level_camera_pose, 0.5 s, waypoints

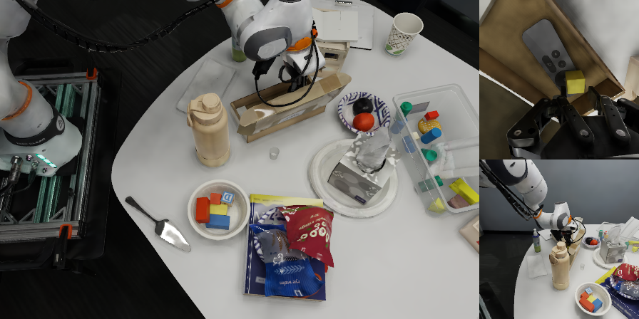R 181 864 630, 21 98 -4, 33 -3 94, 40. Camera 909, 0 90 43, 100 0 0
R545716407521598496533497594040

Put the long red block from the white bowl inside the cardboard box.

R540695408521598496533497594040
